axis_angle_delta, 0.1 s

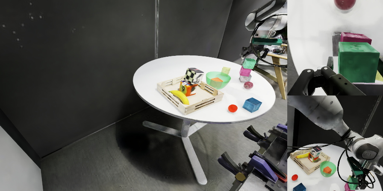R 525 -558 140, 0 0 -100, 83 55 0, 75. Camera 215 545 525, 67 -47 -57, -59 -81 -4

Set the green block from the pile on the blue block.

rotation: 0.46 -0.16 0.87 0.1; gripper: 3.5
